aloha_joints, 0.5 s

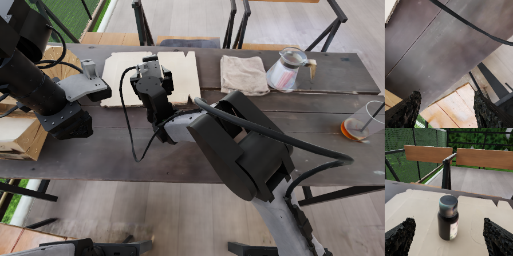R joints 43 139 85 48 28 2, 518 143 112, 97 24 -8, 25 -97 2, 75. L joints 6 87 84 -82 3 52, 273 254 185, 8 -4 -100, -73 -69 -3, 59. Camera 72 8 537, 49 -1 -87, 2 -100 2
[0.109, 1.518, 1.459, -1.428, 0.048, 0.913, 0.63, 0.755, 2.423, 1.490, 0.845, 0.496, 0.033, 0.80]

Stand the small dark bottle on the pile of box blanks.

[0.109, 1.518, 1.459, -1.428, 0.048, 0.913, 0.64, 0.756, 2.410, 1.485, 0.845, 0.498, 0.036, 0.81]
